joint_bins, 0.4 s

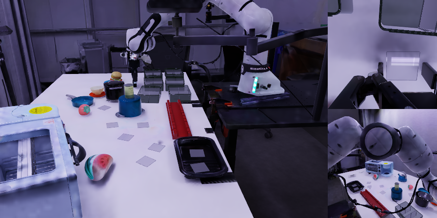R joints -29 56 -2 -84 4 142 -40, 608 -366 13, 2 -1 -100, -13 99 -1, 62. Camera 500 1313 534, -4 -92 -38, -100 5 0

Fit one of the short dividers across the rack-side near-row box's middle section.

128 128 128 128 128 128 128 180
